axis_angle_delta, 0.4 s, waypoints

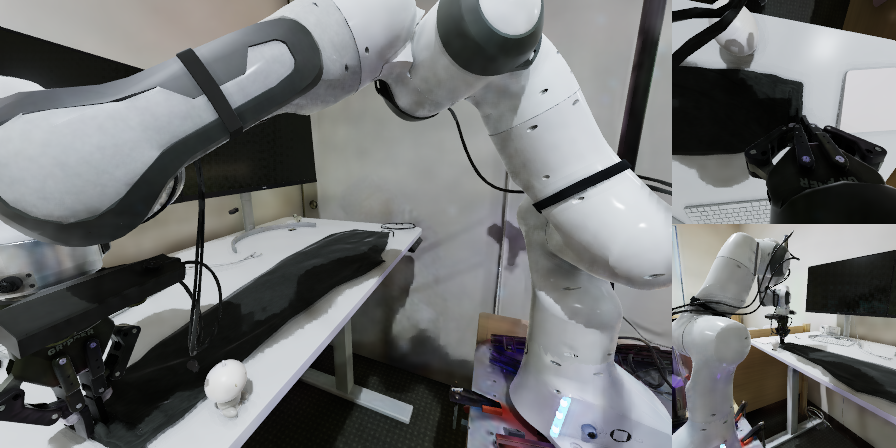R 504 450 26, -2 0 -100, -14 99 0, 9. Camera 133 525 300, 48 -84 -24, -87 -48 -4

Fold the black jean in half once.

position: 0.1 -0.1 -0.3; rotation: -0.16 -0.90 0.40 1.3; gripper: 0.0
